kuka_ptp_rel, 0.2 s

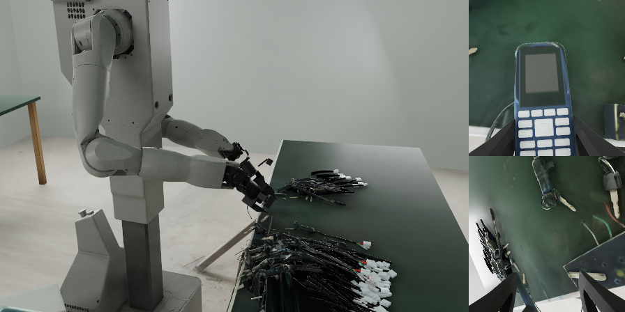R joints -16 -35 45 86 -123 -14 -28, 586 -92 107, 50 53 -68, -45 -51 -73, 54. L joints -10 3 -15 -93 42 29 -29, 522 95 65, 67 -9 -73, 25 -91 34, 49. Torso joints -139. Camera 957 -1663 881, -29 89 -34, 95 31 0

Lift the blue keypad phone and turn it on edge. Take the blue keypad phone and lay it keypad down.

R: PTP_REL {A1 2.47, A2 2.45, A3 -3.61, A4 -1.46, A5 3.33, A6 -3.11, A7 6.10}
R: GRIP(58.2)
L: PTP_REL {A1 -0.14, A2 0.53, A3 2.32, A4 -0.17, A5 4.40, A6 0.59, A7 5.42}
L: GRIP(7.6)
